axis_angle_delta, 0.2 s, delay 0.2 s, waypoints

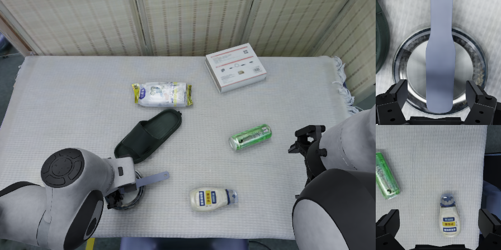R 331 -251 327, 1 -1 -100, -100 1 -1, 85. L 331 185 74, 2 1 -100, -96 -27 -2, 63. Camera 258 -26 765, 37 0 -93, 1 -100 1

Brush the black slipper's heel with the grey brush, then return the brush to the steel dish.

left position: -0.3 -0.2 -4.2; rotation: -0.55 0.82 -0.17 1.1; gripper: 6.2
